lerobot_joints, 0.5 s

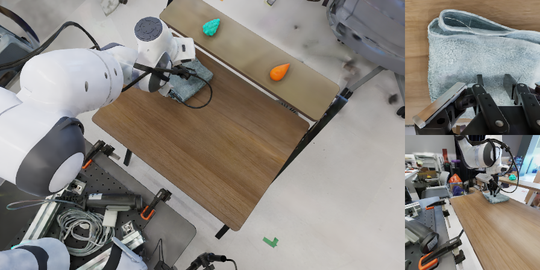R joints 6 49 4 -97 -14 158 19, 713 123 25, 22 1 -97, 0 100 1, 35. Camera 381 -259 948, 22 18 -96, 64 -77 0
{"j1.pos": 5.6, "j2.pos": 48.8, "j3.pos": 3.9, "j4.pos": -96.6, "j5.pos": -13.6, "j6.pos": 158.1, "j7.pos": 19.2, "grip.pos": 39}

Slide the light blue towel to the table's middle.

{"j1.pos": -1.4, "j2.pos": 40.0, "j3.pos": 3.6, "j4.pos": -115.2, "j5.pos": -15.4, "j6.pos": 167.1, "j7.pos": 15.1, "grip.pos": 40}
